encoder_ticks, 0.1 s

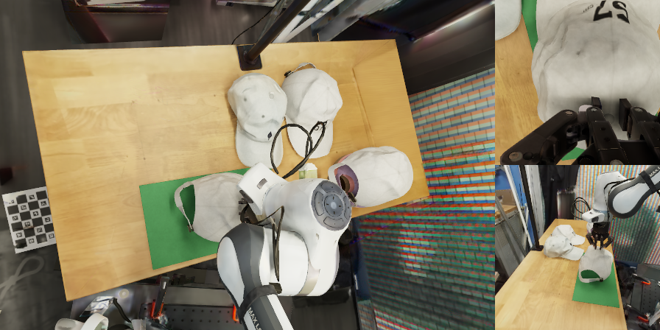R joints 8 -10 -7 -148 0 138 -98, 429 15 156, -1 1 -100, -99 -16 1, 17. Camera 383 292 886, 19 -35 -92, 15 -91 38
2143,1932,1972,361,2045,3616,936,17

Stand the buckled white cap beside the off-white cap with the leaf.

2139,1910,1972,349,2028,3608,947,0
